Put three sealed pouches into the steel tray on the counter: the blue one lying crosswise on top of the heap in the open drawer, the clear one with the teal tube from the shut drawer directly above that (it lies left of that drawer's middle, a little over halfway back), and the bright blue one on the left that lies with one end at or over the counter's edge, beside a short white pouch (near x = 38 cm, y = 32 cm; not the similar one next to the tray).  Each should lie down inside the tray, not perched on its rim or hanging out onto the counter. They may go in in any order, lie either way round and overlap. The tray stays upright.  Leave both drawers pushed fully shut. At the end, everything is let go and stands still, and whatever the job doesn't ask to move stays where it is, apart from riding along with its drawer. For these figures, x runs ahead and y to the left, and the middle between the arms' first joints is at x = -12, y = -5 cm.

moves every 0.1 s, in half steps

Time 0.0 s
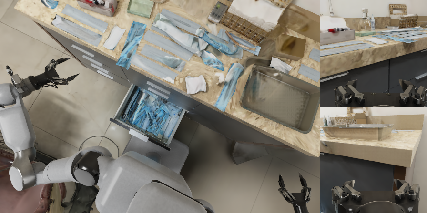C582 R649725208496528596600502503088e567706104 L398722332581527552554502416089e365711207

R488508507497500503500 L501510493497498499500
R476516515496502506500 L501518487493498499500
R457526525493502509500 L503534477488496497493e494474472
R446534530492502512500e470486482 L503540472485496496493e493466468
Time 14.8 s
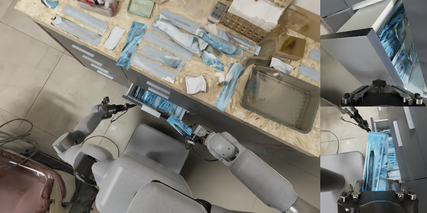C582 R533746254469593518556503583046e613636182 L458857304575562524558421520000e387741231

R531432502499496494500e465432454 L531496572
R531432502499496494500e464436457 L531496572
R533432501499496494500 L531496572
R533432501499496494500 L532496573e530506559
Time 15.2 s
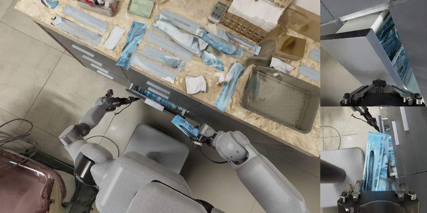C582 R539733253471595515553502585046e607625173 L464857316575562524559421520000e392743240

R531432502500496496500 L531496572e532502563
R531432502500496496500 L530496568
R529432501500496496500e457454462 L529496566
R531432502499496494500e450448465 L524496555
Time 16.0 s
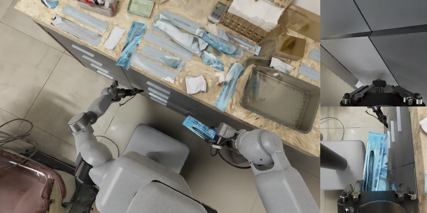C582 R552705251476597511545501589046e593611159 L472858332575562523559422520000e401743256

R549440512502498495500 L497476499504498494500
R554446514 L492468486505498491500
R555450515502500495500 L487468471505500491500
R561458519e463470501 L484470459503500492500e450472480
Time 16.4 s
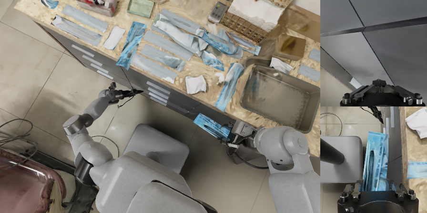C582 R562695253479597511544499590046e588608157 L471851329578557527554418518000e395741252

R562462521503500497500e461468506 L487468460503500492500e451470487
R569468522503502497500 L493466459503504492500
R567474523503504497500 L497464462502502490500
R566482526503504497500 L500458470503500488514
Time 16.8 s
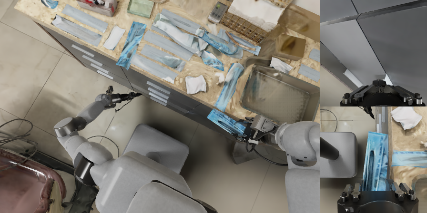C582 R575689258482597513544496590046e585604159 L470844322582551527548414516001e387736249

R567486528504504498500 L502456475503500488507
R567492530504504498500 L506456480504500489509
R567496530504506498500e503498523 L509454485506500489500e473476499
R567498530504506498500e502496525 L511452486505500487508e477476503
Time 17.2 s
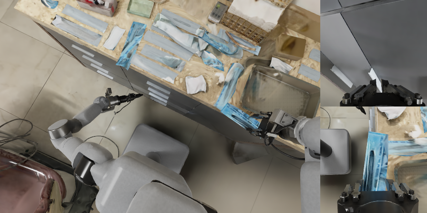C582 R588688263484597516546494588046e587605163 L471834319586542529540409513011e382732247

R570498531506504498500 L513456484503502488505
R570500531506504498500 L515454485503500488508
R568500531504506500500 L513454485504500489506
R568500531504506500500 L512454488504500489508
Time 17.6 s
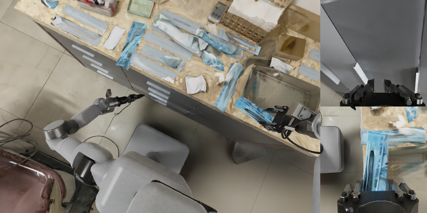C582 R602688269485597519548490587046e589606168 L475825316589534530532406511019e378729246

R570498531504506498500 L513452490505500487506
R569498529504504498500e506502534 L515452489505500487511
R569500529504504498500e507502536 L515454489503500488508
R569508529504506498500 L519454494504500489510
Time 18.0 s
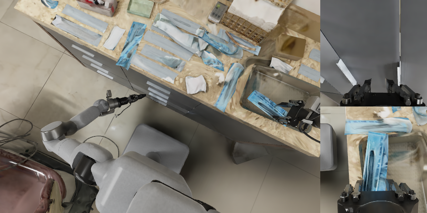C582 R613688274486597522550488586046e591607174 L478817314592526530524403508029e377727244

R567516528504506498500 L523456497504500489507
R561532524 L529460501504500489500
R553542523504502498500 L533466505503500492500e502498510
R540550517 L537476510502500495500e507504512
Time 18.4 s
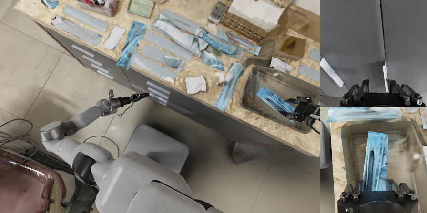C582 R626695280488596524552485584046e595611181 L484808315593519531518402506036e376727245

R526546510 L535484511
R518540507 L527488512501500497500
R512524503 L518492505
R510520502 L515498504
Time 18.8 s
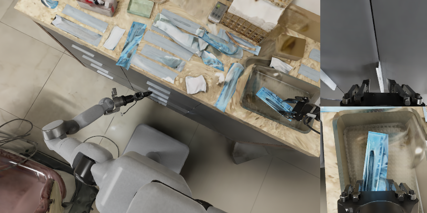C582 R629702281488596525552485584046e598614184 L489806317594517531516401505036e378728246

R510520502 L513500505
R510522502 L514498507
R507518501 L513500505
R507514501e498498510 L512500503
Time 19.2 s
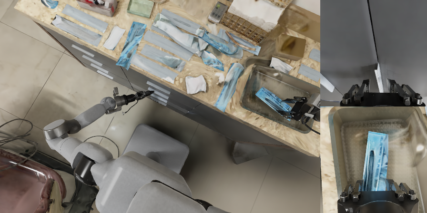C582 R631705281488596525552485584046e599615185 L491806318594517531516401505036e379729246

R507514501e496498511 L510500502
R507514501 L508500503
R506514504 L511500504
R503508503 L508500503e503498512
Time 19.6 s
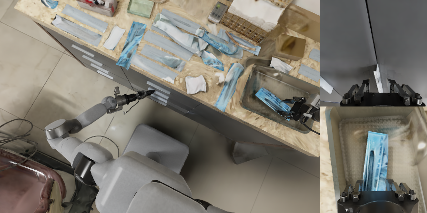C582 R631708282488596525552485584046e599615186 L493806319594517531516401505036e380730247

R503504501 Le500496511
hold
hold
hold
hold
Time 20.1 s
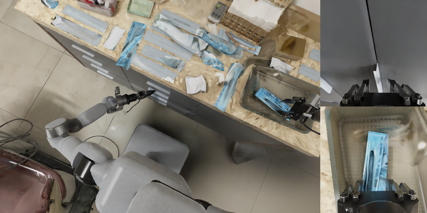C582 R632708282488596525552485584046e599615186 L493806319594517531516401506036e380729248

hold
hold
hold
hold
R500498500500502500515 L500500500500500500464
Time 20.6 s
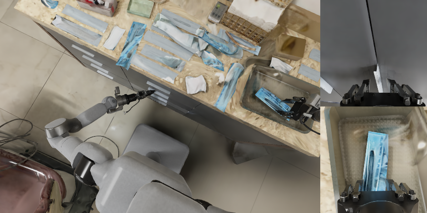C582 R632708282488596525552485584047e599615186 L493806319594517531516401505030e380729248

R500498500500502500515 L500500500500500500464
R500498500500500500512 L500500500500500500476
L502500499500500500494
R499482498 L500500500500500500494
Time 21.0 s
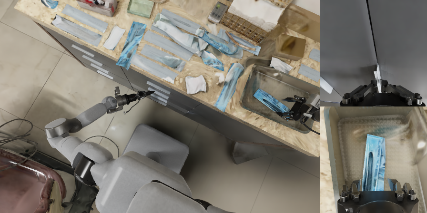C582 R632708282488596525552485584060e598615186 L493806319594517531516401505007e380729248

R498468496 L500500500500500500494
R499446494
R499434492
R496428486 L497500493
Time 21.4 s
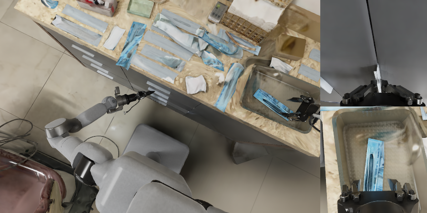C582 R631699280488596524552486584060e597613184 L493806319594517531516401505007e380729248

R490432482500502500500 L493500483
R478446470497506499500 L481500462
R468456462496508500500 L474500446
R455476452494508501500 L469500435
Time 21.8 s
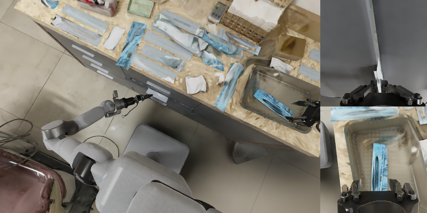C582 R627687273489597523556487582060e592608177 L489806312593517531516401505007e376726245

R452490449494508501500 L467500434
R449498448493508499500 L467500434
R452500449493508499500e466476456 L467500434
R449502448493508499500 L467500434
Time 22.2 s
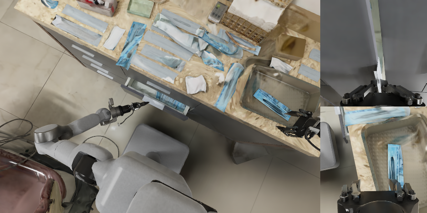C582 R618686265491598520561490579060e587604168 L484806301593517531516401505007e372722241

R449502448494510501500 L466500432
R447502449494508501500 L467500434
R450502450493508499500 L467500434
R450502450493510499500 L467500434e482480469
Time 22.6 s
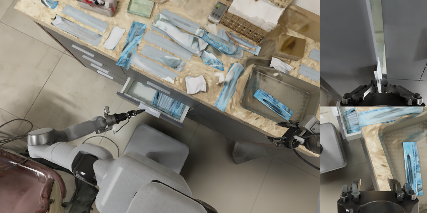C582 R607686253492598516567493574060e580601158 L477806286593517531516401505007e367716237

R449502448494510501500e476498454 L466500432e484482468
R450506450494508501500e476500456 L467500434
R448510451494506501500 L468500436
R445518454494504501500 L467500434
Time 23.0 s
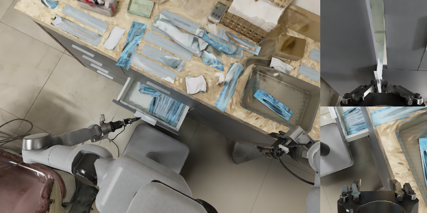C582 R597687243493599512571496570060e574600150 L471806274593517531516401505007e364712232

R446522456496504500500 L467500434
R446530460496502500500 L466502432
R445534465e463490479 L466502432
R448542470496496502500e467490488 L466502432
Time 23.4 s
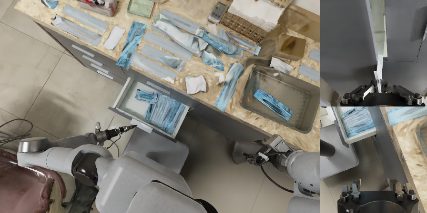C582 R588692237493599511573498569060e569600144 L465806263593517531516401505007e363710229

R452548475496494502500 L466502432e494488466
R453554483498492501500 L466502432e495490463
R455556487501492502500 L466502432
R459554492501490502500 L468502437
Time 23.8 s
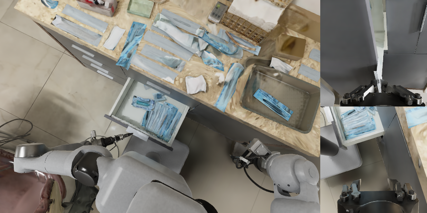C582 R578704234492599510569498573060e568601142 L458806249594517531516401505007e361707223

R467546495499492503500e502496510 L472502447
R474538496499492503500e498492516 L478502455
R488522497 L485502471
R488520497 L488502477
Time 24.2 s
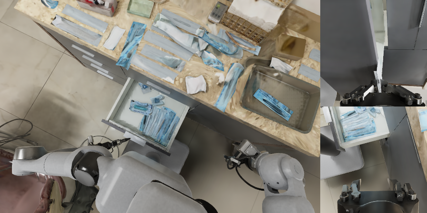C582 R574710234491599510565498576060e569600144 L455806242594517531516401505007e361706221

R489520500500496500500 L488502477
R486522497 L486502473
R489516500500496500500 L488502477
R490514498 L489502481
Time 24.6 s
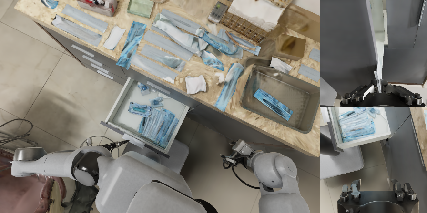C582 R573713234491599510564498577060e571600145 L453806239594517531516401505007e361706219

R491514500501496502500e497494508 L489502481e500498480
R491516500e495494509 L489502481e500498480
R493514499 L489502481
R495508498 L494502487
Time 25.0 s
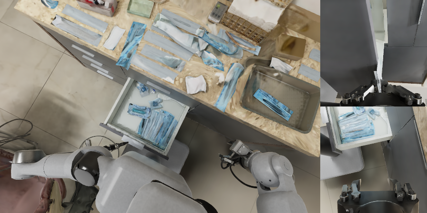C582 R571716234490599511563498578060e571600147 L452806237594517531516401505007e361705217

R497504497 L497502493
L498502494
L498502494
L498502494
L498502494
L498502496
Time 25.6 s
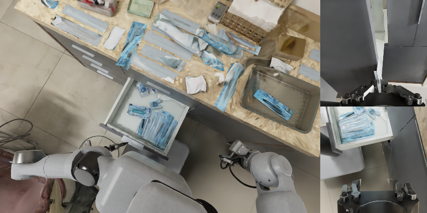C582 R571716234490599510563498578060e571600147 L452806236594517531516401505007e361705217

hold
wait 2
R493514503503494501500
R486528508506492504500
R474546509508488509500
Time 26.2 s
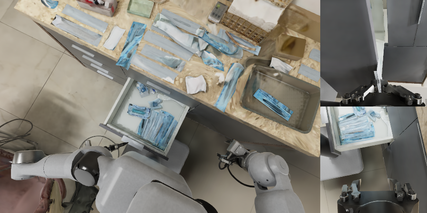C582 R569720236488598513559496580060e574602147 L452806236594517531516401505007e361705217

R468558512511484510500
R465562509512482512506e574548505
R463562510510482513506e579556507
R462562512510484513507
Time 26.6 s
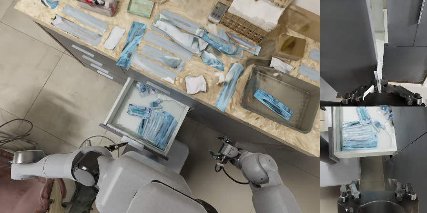C582 R563732239479596520549493587065e588610149 L452806236594517531516401505007e361705217

R464562511512484512500
R463562510512484512505
R463562510510484513500e566564521
R464562511510484513505e567572523
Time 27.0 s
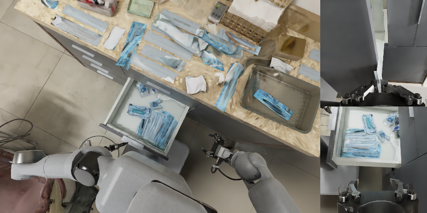C582 R556745242469592525539489591070e600621154 L452806236594517531516401505007e361705217

R465560515512484512500
R467560514512484512500
R464560513510486513500
R465560515509486511505
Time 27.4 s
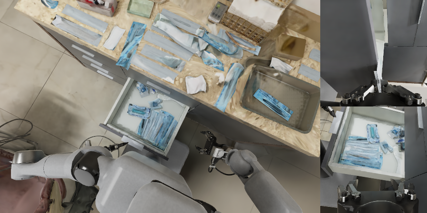C582 R549757245458586529529483594074e610633162 L452806236594517531516401505007e361705217

R465560515509486511505e540572537
R465558515509488511506e535568541
R466558517509490511500
R463558516508488509500
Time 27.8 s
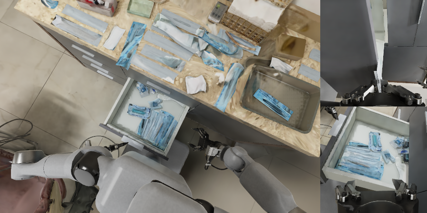C582 R541768249449580531522478595080e616645172 L452806236594517531516401505007e361705217

R463560514508488508500
R461558517506490508505
R461556517506492508505e509556566
R462556519506492508507e507560560
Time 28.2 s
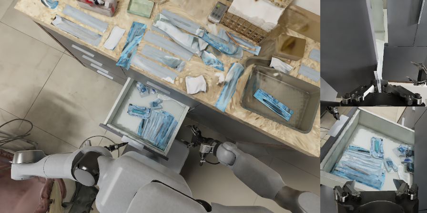C582 R533779253442575531517474595084e618654188 L452806236594517531516401505007e361705217

R460554518506492508500
R459552520505494507500
R456552519505496507500
R454550520503496507500
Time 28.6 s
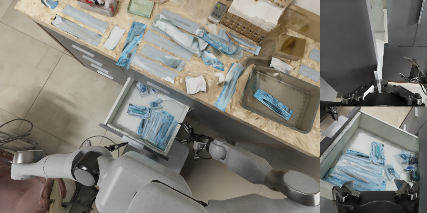C582 R523790257437571532514471594087e617665201 L452806236594517531516401505007e361705217

R454548520502496506500
R454544524502498506500e487564541
R451544523e486568532
R451544523500502504500
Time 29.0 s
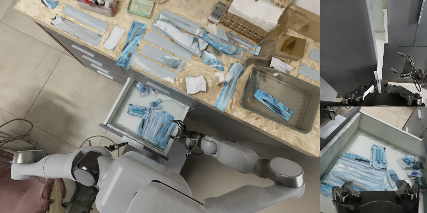C582 R513798262434568532515470594087e614678211 L452806236594517531516401505007e361705217

R446538526500504504500
R448538525497506503500
R446534526497506503500
R446534526496506502500e474558525
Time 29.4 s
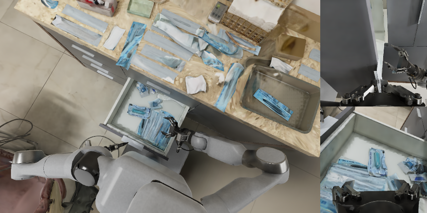C582 R503805266433567533519472594087e609687219 L452806236594517531516401505007e361705217

R446532526494506502500e474560520
R443530525494508502500
R444530527494508502500
R441530526494508502500
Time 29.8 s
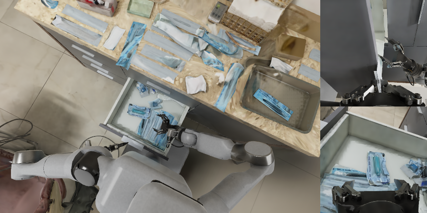C582 R490811272434567534525476594087e602699225 L452806236594517531516401505007e361705217

R446532530496508502500
R445532528494508501500e462558512
R447534529494508501500e462558508
R448534531490506498500
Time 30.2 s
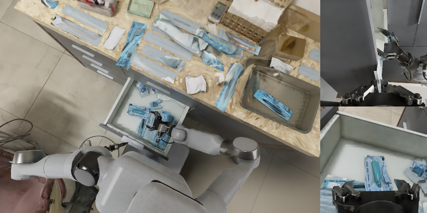C582 R479817277435568535530480593087e595709228 L452806236594517531516401505007e361705217

R453538533487502495500
R474522526492500497500
R489526524491500495500e475522509
R488534523485498491500e470524511
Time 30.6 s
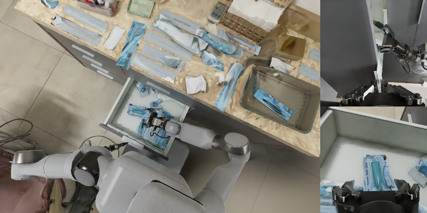C582 R472824282438574528529488595087e586714234 L452806236594517531516401505007e361705217

R480528528488496492500
R492516521493498494500
R501518517493498494500
R501518517491496493500e481512506
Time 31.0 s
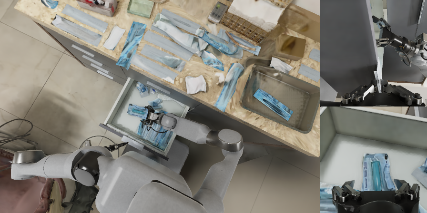C582 R469827285441578521526493596087e580716237 L452806236594517531516401505007e361705217

R501514522492496492500e480514504
R500514515493498494500
R500512509494498496500
R500512511494498496500
